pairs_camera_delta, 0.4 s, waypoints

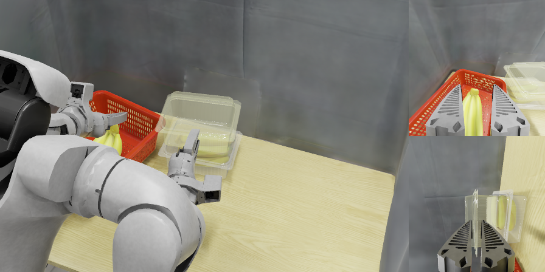R -24 6 1309, 17 -61 77, -1 78 62, 27. L -257 -60 1342, 19 -17 97, 98 15 -16, 90. Camera 1062, 0 -73 -68

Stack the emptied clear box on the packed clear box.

R: position x=-4 y=+13 z=-18 rotation rx=+0.1 ry=-0.1 rz=-0.1 grip=+5 | L: position x=+0 y=+0 z=+0 rotation rx=+0.0 ry=+0.1 rz=+0.0 grip=+1
